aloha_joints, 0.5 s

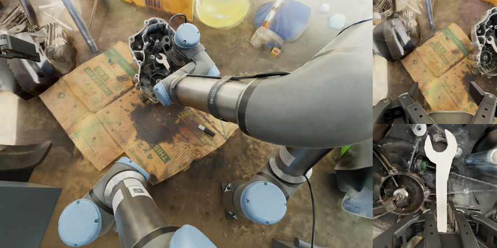R joints -55 -109 -113 -28 87 -2, 583 -31 92, 30 15 -94, 57 -82 5, 25. L joints -44 -54 -109 -84 71 40, 376 338 435, 49 3 -87, 3 -100 -2, 88. Camera 54 -18 755, 37 -7 -93, -9 -100 3
[-0.768, -0.948, -1.910, -1.459, 1.241, 0.697, 1.00, -0.965, -1.908, -1.976, -0.492, 1.525, -0.031, 0.29]

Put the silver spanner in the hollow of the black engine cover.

[-0.768, -0.948, -1.910, -1.459, 1.241, 0.697, 1.00, -0.965, -1.912, -1.976, -0.488, 1.525, -0.031, 0.04]
